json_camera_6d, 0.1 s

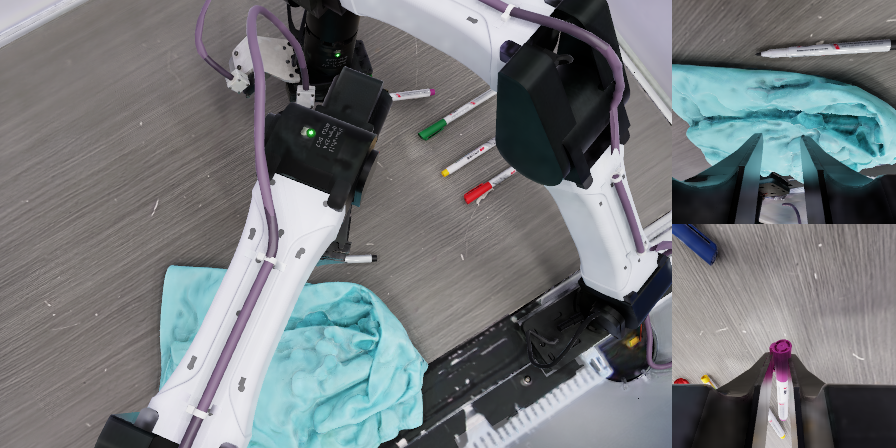R 14 -161 746, -11 43 90, -25 -89 39, 13. L -38 29 650, -13 17 98, 98 16 10, 30. Camera 759, 0 -19 -98
{"right": {"position": [0.014, -0.161, 0.746], "rotation": [-0.962, 0.178, -0.205, -0.247, -0.888, 0.389], "gripper": 0.013}, "left": {"position": [-0.038, 0.029, 0.650], "rotation": [0.137, -0.972, 0.191, 0.982, 0.159, 0.103], "gripper": 0.030}}

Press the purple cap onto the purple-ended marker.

{"right": {"position": [0.044, -0.205, 0.756], "rotation": [-0.907, 0.391, -0.159, -0.417, -0.887, 0.198], "gripper": 0.000}, "left": {"position": [-0.033, 0.033, 0.669], "rotation": [-0.141, -0.965, 0.222, 0.984, -0.111, 0.140], "gripper": 0.031}}
